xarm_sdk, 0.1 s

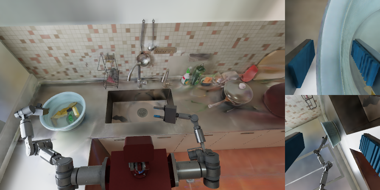R 457 -143 345, 31 93 -21, -44 -5 -89, 74. L 541 773 317, 59 8 -80, -7 -99 -15, 48. Camera -97 -2 1413, 56 -3 -83, -5 -100 1
right.set_servo_cartesian([457.4, -143.2, 345.3, -103.3, 23.2, -24.0])
right.set_gripper_position(849)
left.set_servo_cartesian([540.8, 772.5, 317.4, -169.5, -35.1, -10.0])
left.set_gripper_position(550)

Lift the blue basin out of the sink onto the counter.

right.set_servo_cartesian([457.5, -143.2, 345.2, -103.3, 23.2, -24.0])
right.set_gripper_position(847)
left.set_servo_cartesian([540.6, 782.3, 317.4, -167.9, -35.4, -11.4])
left.set_gripper_position(518)
